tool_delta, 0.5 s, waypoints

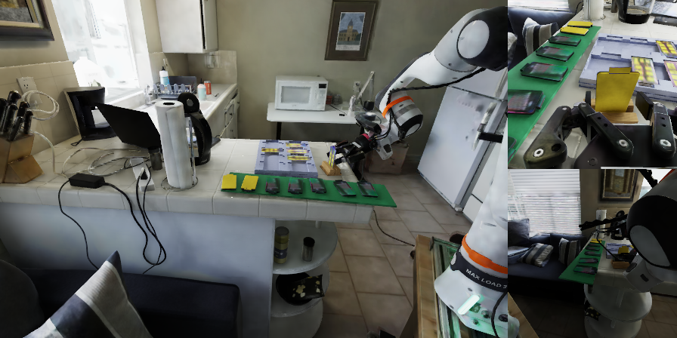R 313 406 898, -90 42 -12, -13 0 99, 66. Camera 460, 0 45 89, 100 -1 0

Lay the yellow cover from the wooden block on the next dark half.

R497499500501504500458
